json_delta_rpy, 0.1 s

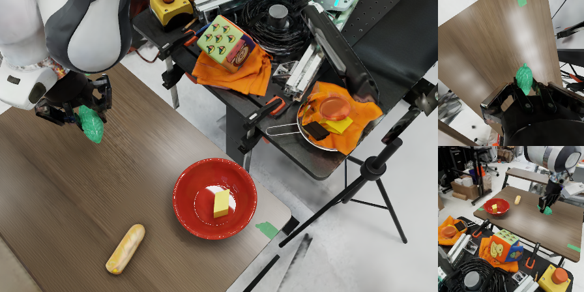R 579 -66 54, -5 7 -100, -92 38 7, 40. Camera 639 383 686, -29 -33 -90, -73 68 -2

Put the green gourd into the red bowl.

{"arm": {"position": {"x": -2.1, "y": 13.8, "z": 0.1}, "rotation": {"roll": 0.4, "pitch": 0.4, "yaw": -1.4}, "grip": 0.00}}
